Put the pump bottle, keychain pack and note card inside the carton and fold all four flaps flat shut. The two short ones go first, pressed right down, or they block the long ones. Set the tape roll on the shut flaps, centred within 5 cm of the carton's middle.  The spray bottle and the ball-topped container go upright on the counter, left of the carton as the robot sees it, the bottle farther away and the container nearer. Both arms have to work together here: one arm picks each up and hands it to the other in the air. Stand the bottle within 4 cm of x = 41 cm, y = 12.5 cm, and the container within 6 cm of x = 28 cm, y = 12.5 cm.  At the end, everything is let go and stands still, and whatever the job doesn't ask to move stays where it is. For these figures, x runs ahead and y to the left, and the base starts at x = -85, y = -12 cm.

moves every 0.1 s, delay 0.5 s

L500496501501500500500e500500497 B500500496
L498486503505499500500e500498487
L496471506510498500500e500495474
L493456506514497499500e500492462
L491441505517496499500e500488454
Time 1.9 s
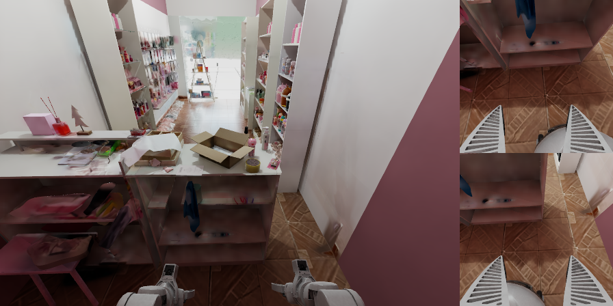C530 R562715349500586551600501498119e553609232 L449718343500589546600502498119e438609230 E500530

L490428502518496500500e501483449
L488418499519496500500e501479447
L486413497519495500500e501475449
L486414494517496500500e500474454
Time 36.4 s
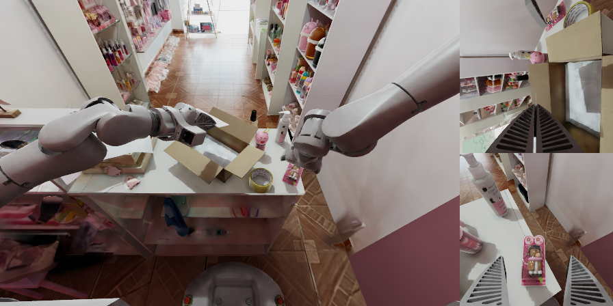C548 R566641362527585544587498450119e603511304 L484604378549555568461583461001e381555261 E500547

L498512512491498500500e506503520
L500510517489497500500e509502528
L503508517487497500500e511499535
L506504515486498500500e513494538
L508499513487500501500e514490538
L508495510489501503500e513487535
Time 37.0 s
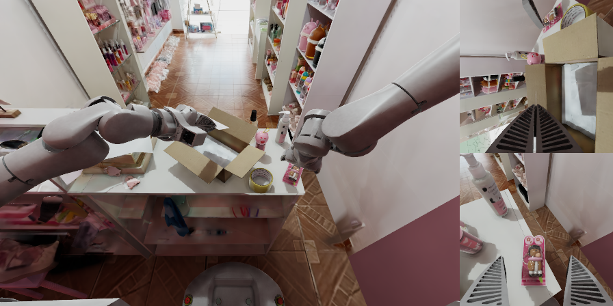C548 R566641362527585544587498450119e603511304 L484608378549559564461581456001e382555264 E500547

L507492507492501503500e511487529
L505490506496500501500e507490518
L502493505e503495508
L500497503
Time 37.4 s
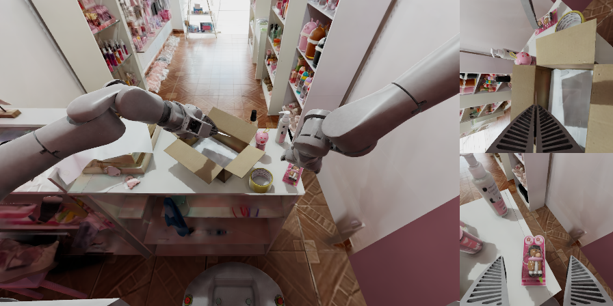C548 R566641362527585544587498450119e603511304 L486616380547572551461568438001e386555276 E500547

hold
hold
hold
hold
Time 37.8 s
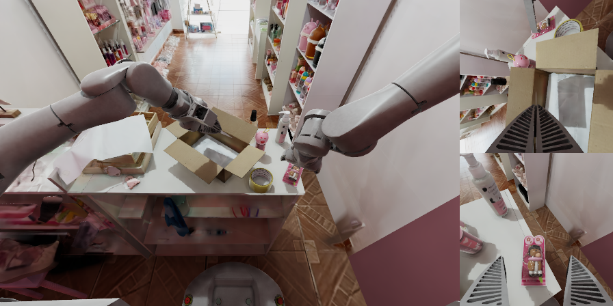C548 R566641362527585544587498450119e603511304 L488615382545579542459560432001e390551285 E500547

L500506500
L500512500
L500516501
L500516502
L500515502e501499502
L500515501e501499502
L498511504
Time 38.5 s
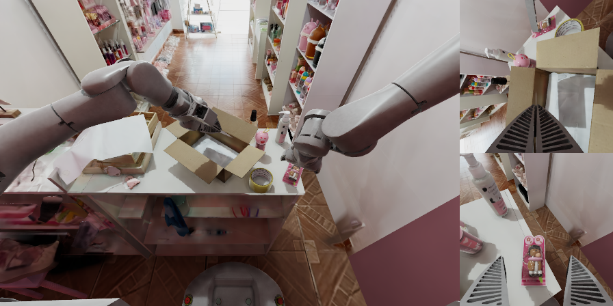C548 R566641362527585544587498450119e603511304 L488616382545579542459560431001e390551285 E500547

L498511503
L499513502
L500514502
L500515501
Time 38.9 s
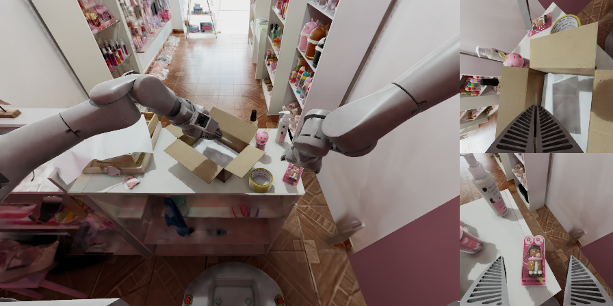C548 R566641362527585544587498450119e603511304 L489623382545579542459560431001e390553285 E500547

L500515501
L500515501
L500515502
L500516502
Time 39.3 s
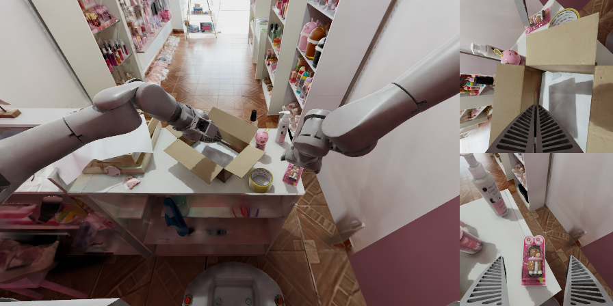C548 R566641362527585544587498450119e603511304 L488627382545579542459560431001e390553285 E500547

L500514501
L500510501
L500507501
L500505501
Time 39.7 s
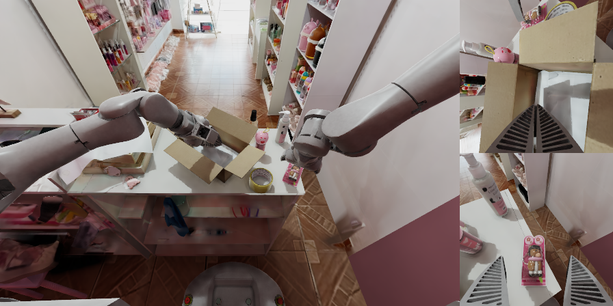C548 R566641362527585544587498450119e603511304 L488633382545579542459560431001e391555285 E500547

L500504501
L500502502501500501531
L500501502501500501531
L500500501500500500519
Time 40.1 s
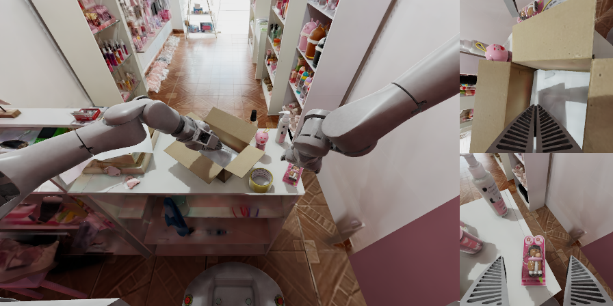C548 R566641362527585544587498450119e603511304 L488638382545579542459560431001e392557285 E500547

hold
hold
hold
hold
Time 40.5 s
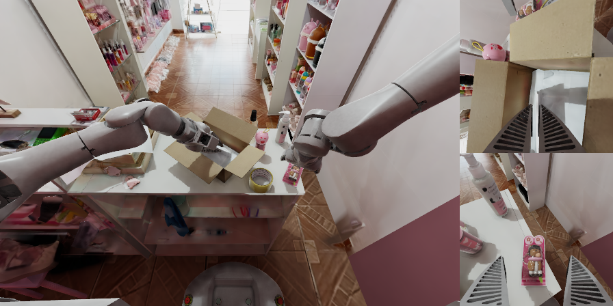C548 R566641362527585544587498450119e603511304 L489639382545579542459560431019e392558285 E500547

L497495498
L494490496
L493488493
L493490492
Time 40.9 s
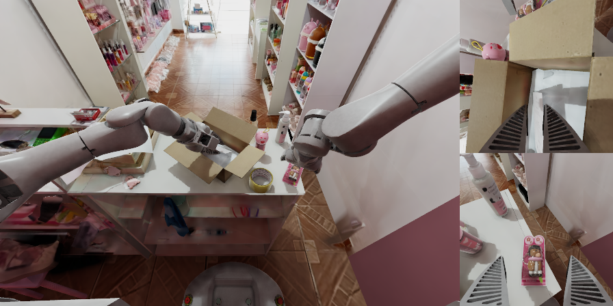C548 R566641362527585544587498450119e603511304 L488640382545579542459560431029e392558285 E500547

L492491492
L492490492
L494495494
L495495495500500501491
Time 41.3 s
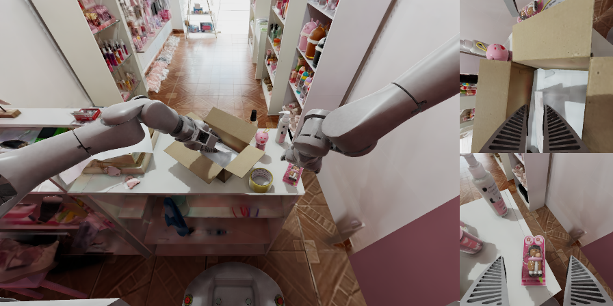C548 R566641362527585544587498450119e603511304 L487636382545579542459560432029e391556284 E500547

L495491494500500500491
L494488493500500500490
L493489493
L493489493
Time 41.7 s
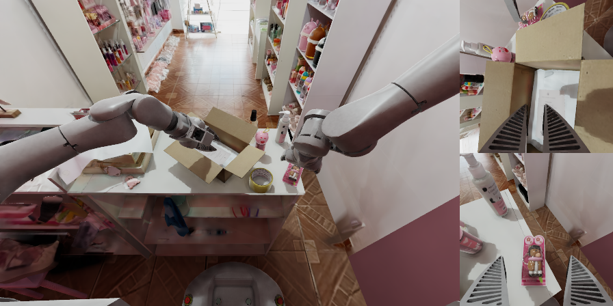C548 R566641362527585544587498450119e603511304 L485632380545579542459560432029e388553282 E500547

L495492495
L496492496499499500493
L497489496499499500493
L497486498500500500491
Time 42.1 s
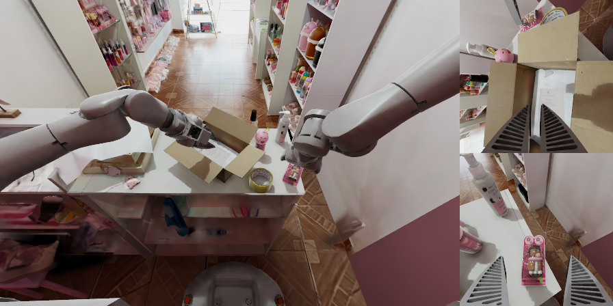C548 R566641362527585544587498450119e603511304 L483628378545579543458561432017e386551280 E500547

L497485498500500500495
L497486497
L498492498
L498498499
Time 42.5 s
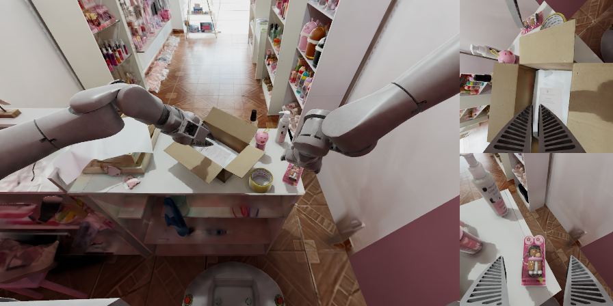C548 R566641362527585544587498450119e603511304 L482624376544579542458560432008e385548278 E500547

hold
hold
hold
hold
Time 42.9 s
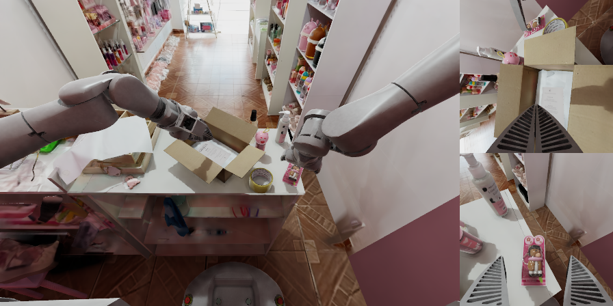C548 R566641362527585544587498450119e603511304 L481618375544579542458560432000e384546277 E500547

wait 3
L497501503499498499500e500501500
L486502510495492495500e500505497
L470505519491485490500e499510494
L456511523486478485500e499514490
L444517523483473481500e499518487
L435519520481470478500e499520483
L429522513480469475500e498520480
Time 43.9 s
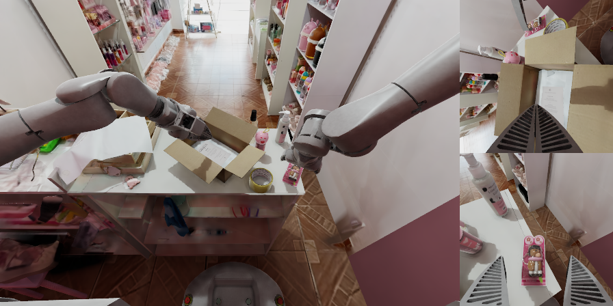C548 R566641362527585544587498450119e603511304 L478617377545578543463560429000e383546276 E500547

L427523506481469474500e498519478
L428524499483470475500e498517477
L437522493486474477500e498515479
L450520491489480482500e499512483
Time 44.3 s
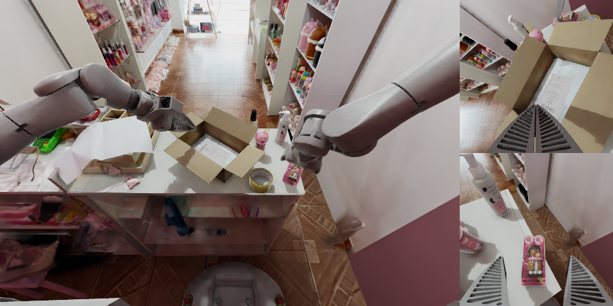C548 R566641362527585544587498450119e603511304 L461617387549575544500550414000e383550272 E500547

L468516492493488489500e500508490
L488511495496496495500e500504497
L498506498
hold
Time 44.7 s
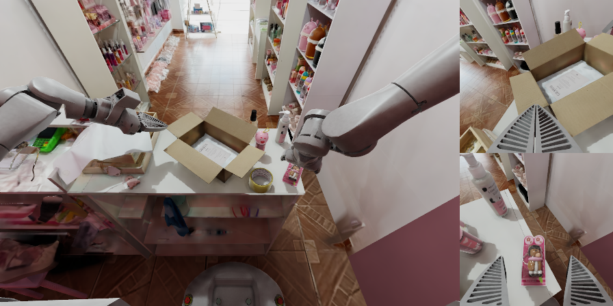C548 R566641362527585544587498450119e603511304 L432621391556567550550521416000e382556264 E500547

hold
hold
hold
hold
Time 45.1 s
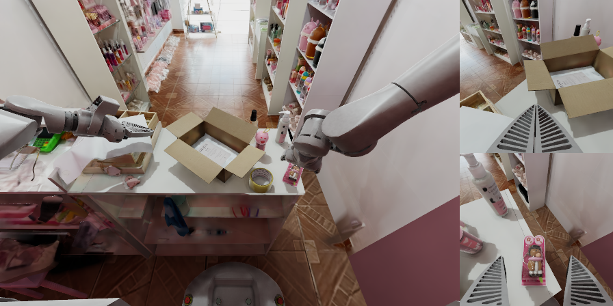C548 R566641362527585544587498450119e603511304 L421625389557563552564506423000e381559260 E500547

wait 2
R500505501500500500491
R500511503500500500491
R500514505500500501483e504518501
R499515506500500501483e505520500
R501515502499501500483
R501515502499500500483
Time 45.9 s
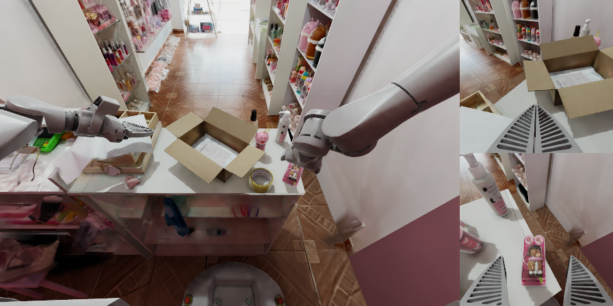C548 R566641362527585544587498450117e603512304 L422625389557563552564506423000e382559260 E500547

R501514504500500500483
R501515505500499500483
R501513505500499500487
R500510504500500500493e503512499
